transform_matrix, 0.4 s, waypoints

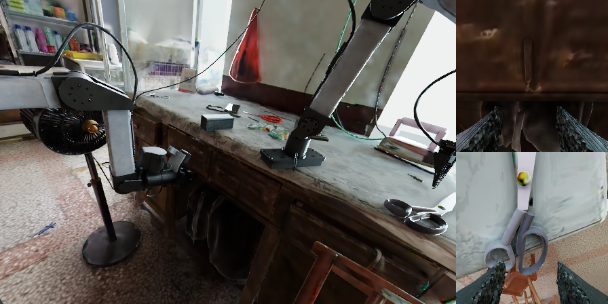R -265 -583 332, -10 13 -99, -99 -9 9, 48. L 208 -134 89, 50 -83 -26, -86 -51 0, 50. Camera -391 -21 498, 82 -35 -44, -32 -94 15
right matrix: 0.081 -0.991 -0.103 -0.265 -0.987 -0.094 0.129 -0.583 -0.138 0.091 -0.986 0.332; gripper: 0.048
left matrix: 0.130 -0.858 0.497 0.208 -0.224 -0.514 -0.828 -0.134 0.966 -0.003 -0.259 0.089; gripper: 0.050

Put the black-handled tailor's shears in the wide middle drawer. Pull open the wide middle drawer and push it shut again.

right matrix: 0.038 -0.999 0.006 -0.261 -0.999 -0.038 0.015 -0.625 -0.015 -0.006 -1.000 0.283
left matrix: 0.116 -0.858 0.500 0.235 -0.205 -0.513 -0.833 -0.178 0.972 -0.006 -0.236 0.079
